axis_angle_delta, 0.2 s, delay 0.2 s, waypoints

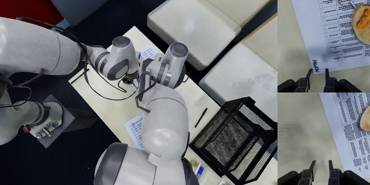R 644 -61 41, 4 1 -100, 49 87 2, 28. L 490 46 44, -5 -24 -97, 93 -37 4, 29. Camera 340 -113 852, 14 12 -98, 67 -75 0

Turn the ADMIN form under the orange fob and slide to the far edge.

right position: -3.7 -4.7 0.2; rotation: 0.00 0.05 -1.00 15.5; gripper: 2.8
left position: 3.0 -1.0 -0.1; rotation: 0.17 -0.13 -0.98 15.1; gripper: 2.8
